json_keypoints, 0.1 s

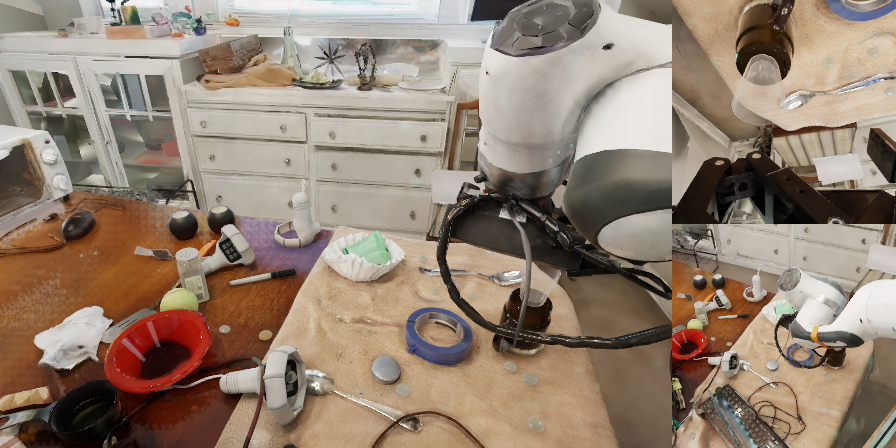R 412 -3 202, -3 -54 -84, 100 -2 -2, 70. Camera 383 528 511, 44 -73 -52, -85 -52 0
{"arm": {"points": [415.4, 61.7, 303.2, 367.2, -1.7, 202.7, 457.5, -3.5, 201.2]}}

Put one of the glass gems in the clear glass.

{"arm": {"points": [412.4, 41.0, 306.4, 375.1, -23.0, 201.9, 462.4, -3.6, 197.2]}}
